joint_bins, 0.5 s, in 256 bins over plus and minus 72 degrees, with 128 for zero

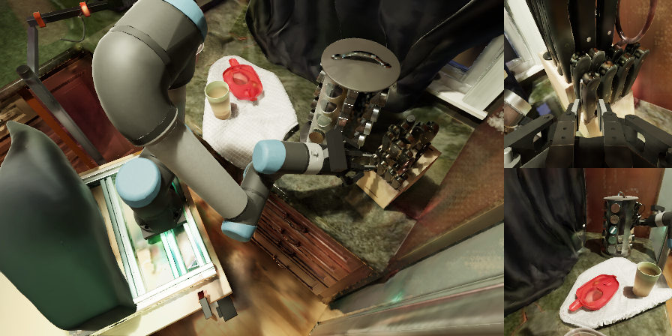R joints -227 -76 136 -217 -61 3, 549 -219 168, 90 -26 -34, -35 -91 -24, 20. Camera 115 -449 834, 21 44 -87, 90 -43 0

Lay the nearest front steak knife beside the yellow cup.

125 117 129 139 131 126 1
